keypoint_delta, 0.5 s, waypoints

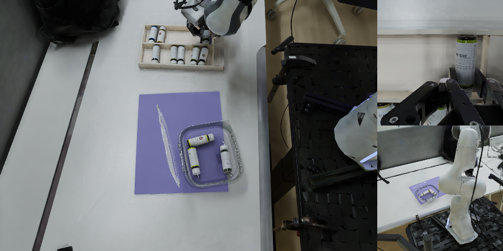R 58 819 760, -1 99 14, 100 1 -5, 22. Camera 842, 0 89 46, 100 0 0

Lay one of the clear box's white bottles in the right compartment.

R497507501526501491482499494
